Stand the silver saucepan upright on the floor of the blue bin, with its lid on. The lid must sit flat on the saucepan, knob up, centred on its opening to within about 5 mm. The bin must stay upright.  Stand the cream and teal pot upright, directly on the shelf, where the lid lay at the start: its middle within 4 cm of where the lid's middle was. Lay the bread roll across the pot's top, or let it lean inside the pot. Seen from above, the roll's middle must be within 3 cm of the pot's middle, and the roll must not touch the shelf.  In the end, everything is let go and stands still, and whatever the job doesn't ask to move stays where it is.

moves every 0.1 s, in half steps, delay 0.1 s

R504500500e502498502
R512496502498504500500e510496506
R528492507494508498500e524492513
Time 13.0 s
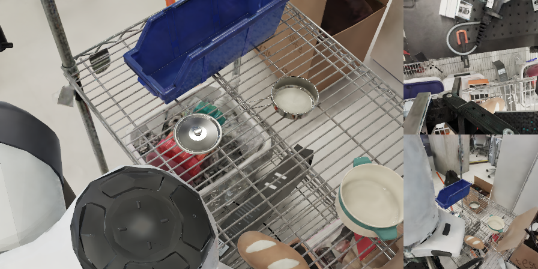C559 R488651278492599507450489586088e386543238

R548488514490514496500e539486523
R567484520484520493500e559480534
R587484531480524491500e578476547
R603486542476526489500e596476558
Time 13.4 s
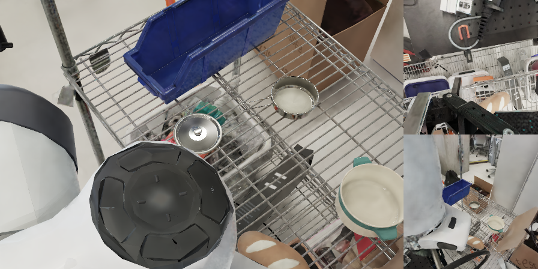C559 R493649280494600505456493589088e390542240

R616490556476530489500e612478566
R627494573476532487500e625482577
R635502591479534485500e637490583
R640512611481536483500e647500591
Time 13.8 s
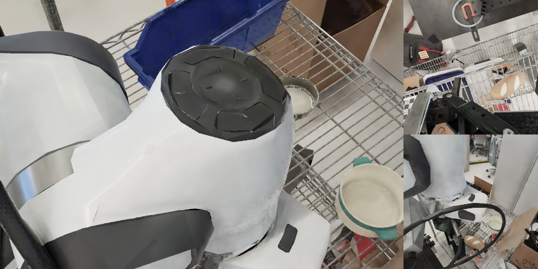C559 R507646288500600496469504595088e402539248

R639524631483536483500e653512596
R637536649487538482500e656526600
R630550667493538482500e658540602
R622562679499540482500e656554602
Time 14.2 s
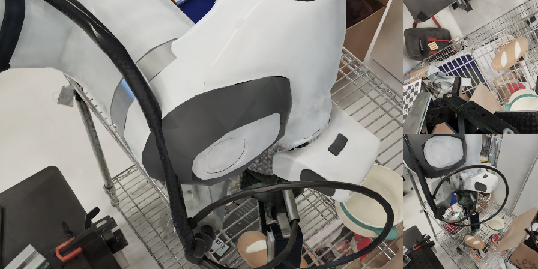C559 R524648307507599488487513598088e421540260

R611574690503540482500e652568602
R599584700507542484500e644582601
R585592705513542486500e636596599
R571600705516544489500e629606595
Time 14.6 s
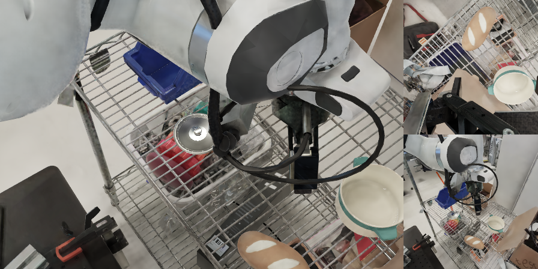C559 R537660339513598488510510599088e442550275

R559604700518546491500e617616590
R547606692522548493500e607622584
R537604681524548497500e593626577
R528602669524548499500e582628569
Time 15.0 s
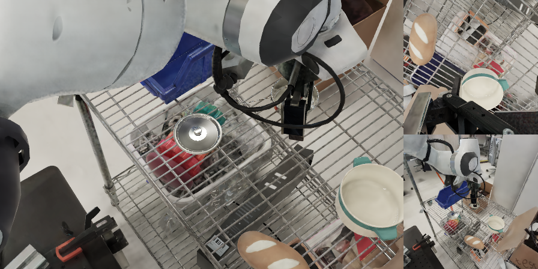C559 R541673363514599494530501595088e455563286

R522598653524548501500e570626563
R519592637524546501500e560622554
R518584621522544503500e548616548
R514574603520542503500e539606539
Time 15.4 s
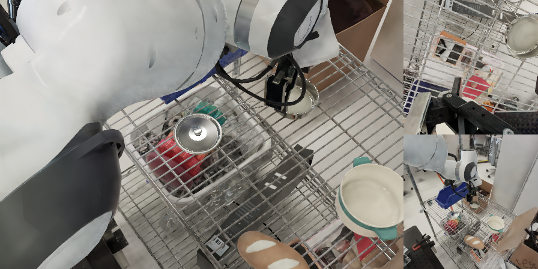C559 R541689387512599503553491584088e465580295

R515564587518538503500e531596533
R513552571516532503500e523582527
R512540554512526502500e515566521
R513526538510518500500e509546516
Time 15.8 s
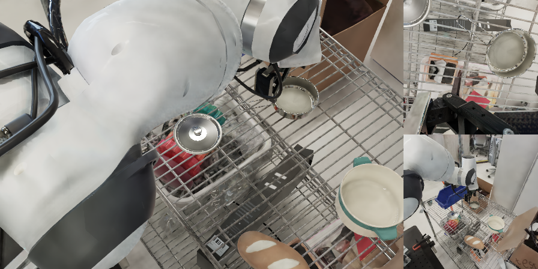C559 R541697396510599508565487575088e469590299

R511514526506512498500e506530510
R509504516504506498500
R508500510
R508498506
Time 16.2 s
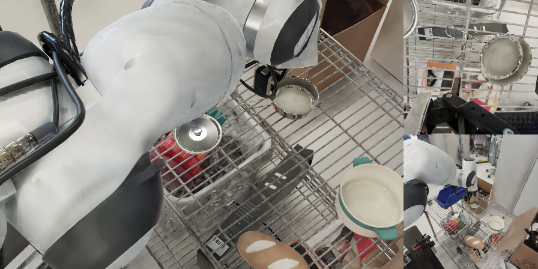C559 R542700400510599511569485571088e470595300

R506500504
R504502502
R502502502
hold
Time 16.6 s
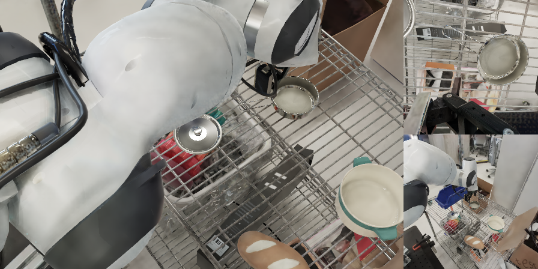C559 R542699400511599511569485571088e470595300

hold
hold
hold
hold
R500520498500500500460
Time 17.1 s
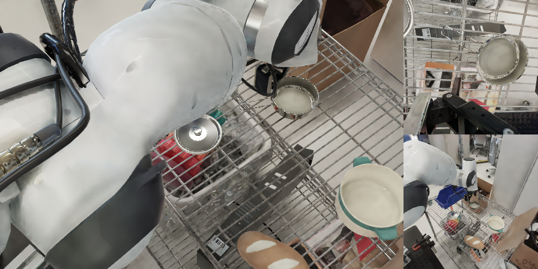C559 R543700401511599511569485570088e470596301

R498542496500500500460
R498566496500500500460
R498580494500500500460
R502562496500500498470
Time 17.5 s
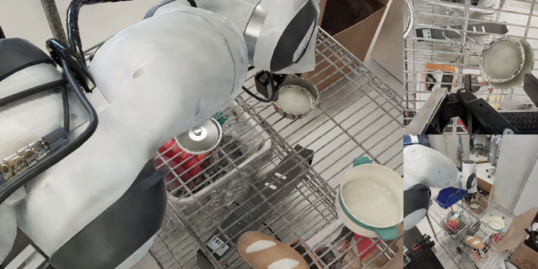C559 R542705400510599511569485570061e471598301

R506554496500500498479
R508546498500502498489
R508542498
R508530500
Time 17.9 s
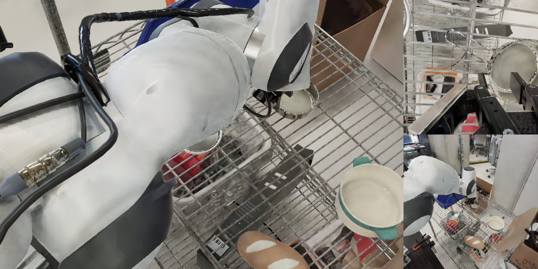C559 R541714400509599512570485570036e472603301

R508528500
R508524502
R508524502
R506524502
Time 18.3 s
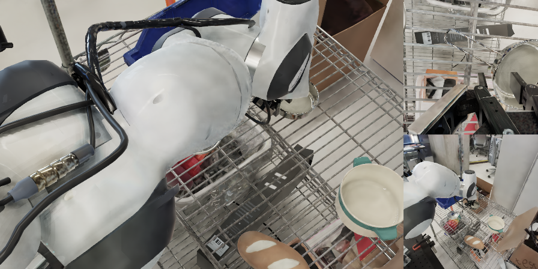C559 R541718399509599512570485570036e473606302

R506520502496498494500
R506520502496498494500
R506520502
R506516502
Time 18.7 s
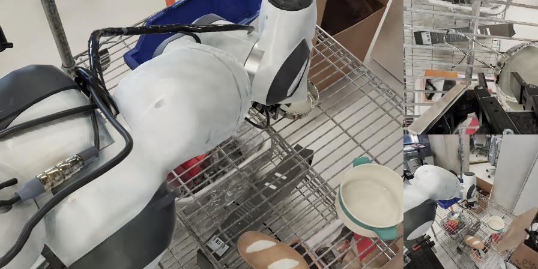C559 R541721399509599512570485570036e473608302

R506512502
R506506500
R506502500
R506500500
